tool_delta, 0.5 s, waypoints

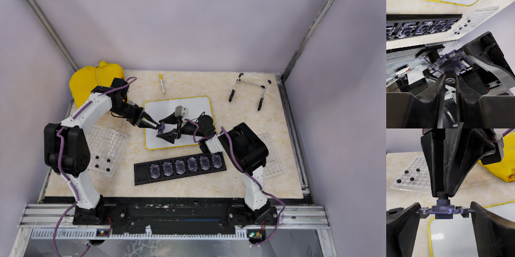R -122 785 410, -99 -11 9, 9 1 100, 64. L -144 770 415, 73 68 -6, 49 -46 74, 13. Camera 931, 2 89 46, 100 -2 0

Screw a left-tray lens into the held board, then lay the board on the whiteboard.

R500499500501500499459 L494507504501499624487
